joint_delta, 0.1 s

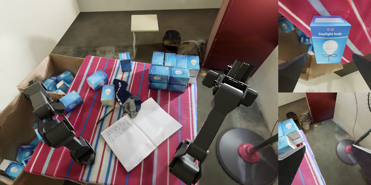R joints -35 56 70 -55 1 1, 225 -393 292, 62 -45 -64, -59 -81 -1, 86. L joints 42 82 59 -66 -22 93, 133 438 104, -23 30 -92, -78 -62 -1, 86. Camera -195 -42 857, 57 3 -82, 1 -100 -3

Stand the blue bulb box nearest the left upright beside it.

L499507470539499501500
